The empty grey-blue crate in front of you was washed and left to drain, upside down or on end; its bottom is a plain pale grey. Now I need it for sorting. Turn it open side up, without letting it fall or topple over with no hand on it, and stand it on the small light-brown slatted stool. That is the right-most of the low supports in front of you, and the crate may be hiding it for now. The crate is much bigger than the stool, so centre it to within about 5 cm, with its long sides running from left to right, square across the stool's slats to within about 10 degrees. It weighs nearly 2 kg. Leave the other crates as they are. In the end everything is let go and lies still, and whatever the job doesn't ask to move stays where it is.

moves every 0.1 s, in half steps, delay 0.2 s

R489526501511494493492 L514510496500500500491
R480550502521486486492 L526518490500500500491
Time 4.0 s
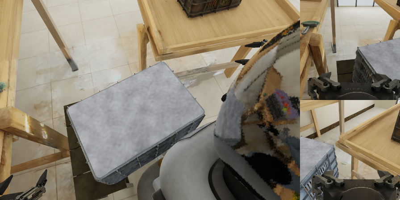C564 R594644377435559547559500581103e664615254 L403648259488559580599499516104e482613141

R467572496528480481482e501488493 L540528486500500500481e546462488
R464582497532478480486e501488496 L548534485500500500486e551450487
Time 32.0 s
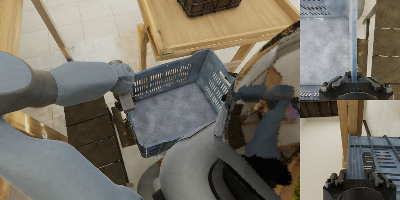C564 R600688379417502556499600495041e658597326 L472694328497600501407498464010e434554277

R488478511505500507490 L506500505
R488478511505500507490 L506500505
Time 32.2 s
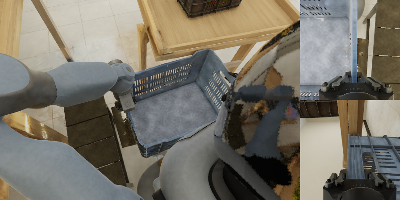C564 R600688379417502556499600495041e658597325 L472694328497600501407498464010e433555277

R490480510505502507490 L507500503
R492482507503502505490 L508500499
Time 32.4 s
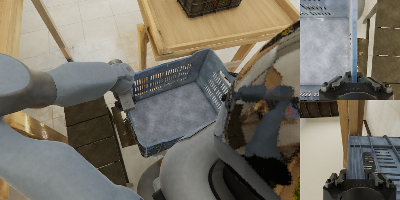C564 R600688380417502556499600496041e658597325 L472694329497600502407498464010e433555277

R492484507503500505490 L507500501
R492484507503500505490 L507500501
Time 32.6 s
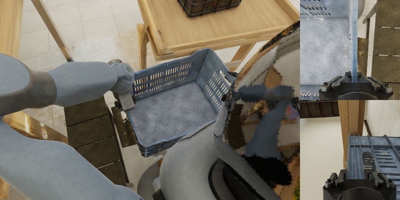C564 R600688380417501556499600496041e658597325 L472694329497600502407498464010e433555277

R492484507503500505490 L507500501
R492484507503500505490 L507500501
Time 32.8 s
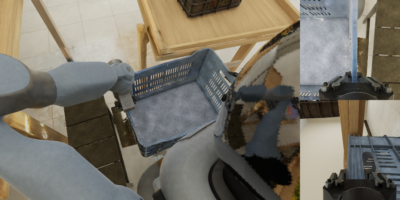C564 R600688380417501556498600496041e658597325 L472694329497600502407498464010e433555277

R492484507503500505490 L507500501
R492484507503500505490 L507500501
R492484507503500505490 L507500501
R491486505503500505490 L507500501
R491486505503500505490 L507500501
R492488507502500501532 L507504501501502498536
R492490507498500499532 L507508501500502497536
R494494508500500497526 L507506498500500497529
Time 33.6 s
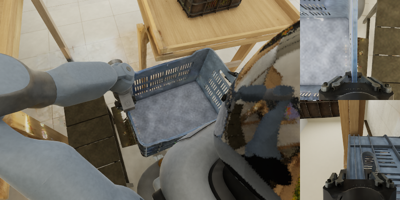C564 R600687380417501556498600496044e658597325 L472694329497600502407498464013e433555277

R500506503498502496508 L495506496499498502511
R518506491497502495500 L494484495e484506485
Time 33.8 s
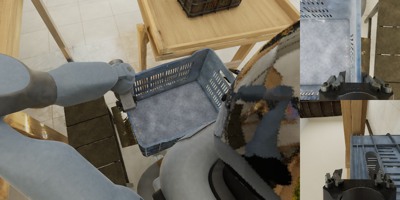C564 R599686381417500556498600496068e658596325 L473694330499600503406500465039e433556277

R533506481495502491500 L495462493e483494473
R560510464491502485500 L498428493
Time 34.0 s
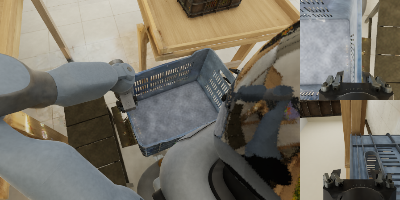C564 R599686380417501556499600496072e658595325 L473693330498600503406499465044e433556276

R573508454488502483500 L497402495
R573510454488502483500 L494394501
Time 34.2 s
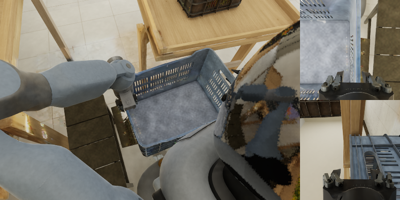C564 R603685378417505556502600494072e658592325 L474688329499600502407499464045e431554273

R544508471495500493500 L494442498
R532504480498500496500 L494444498e494482469
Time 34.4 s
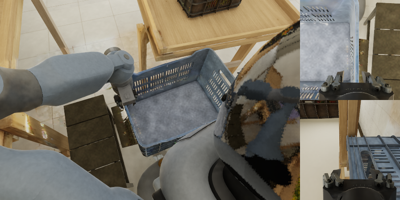C564 R610686373418512556508599490072e658588325 L474677329499600502407500464045e432548269

R531500487 L493464492e492492478
R525502494 L493484505
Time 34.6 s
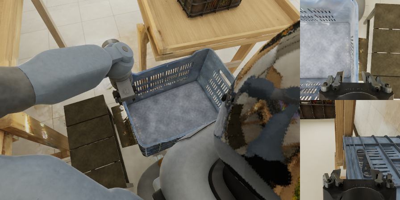C564 R614686369418516555510599487072e659586324 L474671329498600502406499465045e432545265

R509502505e507506488 L491506495
R502502507 L491506495
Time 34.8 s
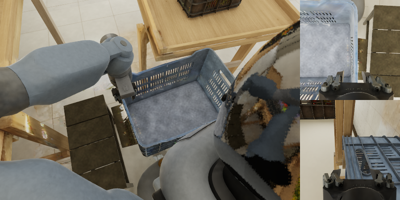C564 R617686367418516555511599487072e660585321 L474667329498600503406500465045e432544263

R505502504 L491506495
R506504502 L494504498
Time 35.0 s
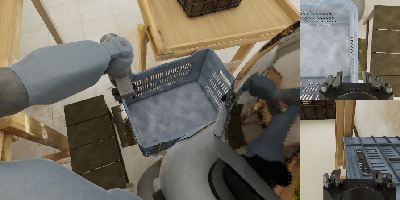C564 R617686368418515556510599488072e661586320 L474667329498600503406499465045e432544263

R506504502 L496502499
R504504501
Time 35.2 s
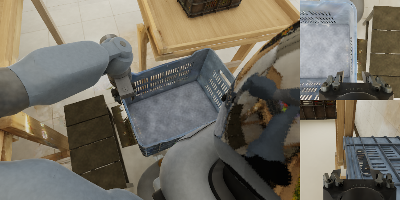C564 R617686368418515556510599488072e661586320 L474667329498600502407499464045e432544263

R502504501
hold
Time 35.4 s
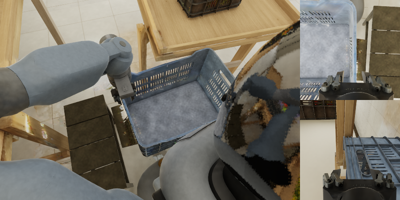C564 R617686368418515556510599488072e661586320 L473667329498600502407499464045e432544263

hold
hold
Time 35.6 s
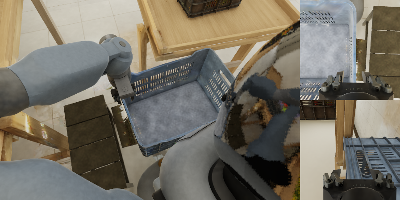C564 R617686368419516556511599488072e661586320 L473667329498600502407499464045e432544263

hold
hold
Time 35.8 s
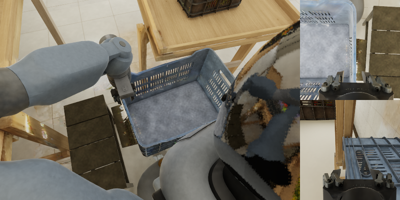C564 R618687368419516556511599488072e661586320 L473667329498600502407499464045e431544263

hold
hold
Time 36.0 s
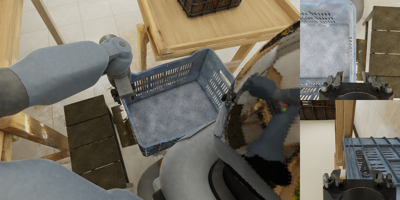C564 R617687368419516556511599488072e661586320 L473667329498600502407499464045e431544263

hold
hold
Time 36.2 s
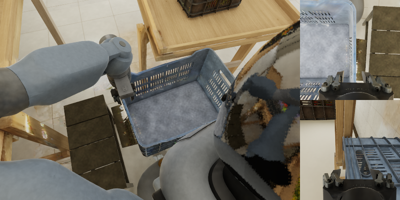C564 R617687368419516556511599488072e661586320 L473667329498600502407499464045e431544263

hold
hold
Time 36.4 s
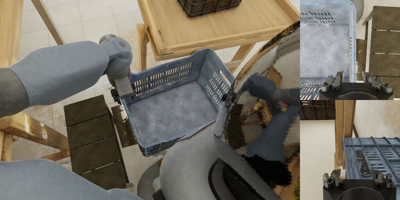C564 R617687368419516556511599488072e661586320 L473667329498600502407499464045e431544263

hold
hold
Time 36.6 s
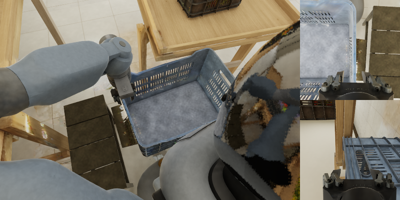C564 R617687368419516556511599488072e661586320 L473667329498600502407499464045e431544263

hold
hold
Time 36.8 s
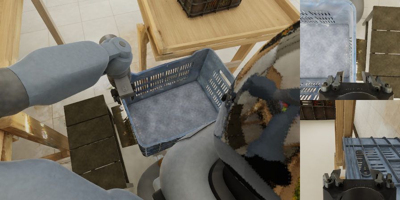C564 R617687368419516556511599488072e661586320 L473667329498600502407499464045e431544263

done
